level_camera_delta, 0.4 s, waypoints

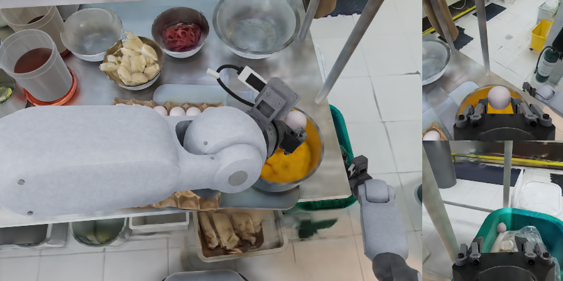R 387 1159 468, -32 57 76, 92 1 39, 57. L 156 588 288, 49 73 47, 69 0 -72, 41. Camera 865, 0 92 39, 100 0 0

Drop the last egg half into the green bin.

R555368425509494499501 L500500500500500500459
